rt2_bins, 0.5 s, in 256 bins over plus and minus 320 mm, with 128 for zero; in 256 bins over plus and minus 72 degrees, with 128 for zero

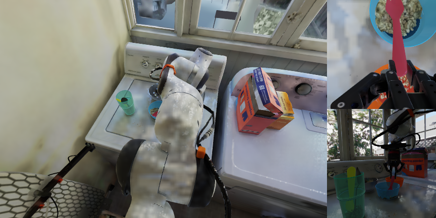R 670 69 79, -18 29 -94, 86 52 0, 22. Camera 161 -36 769, 55 19 -81, 29 -96 -3

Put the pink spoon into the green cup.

0 129 126 143 128 127 129 255
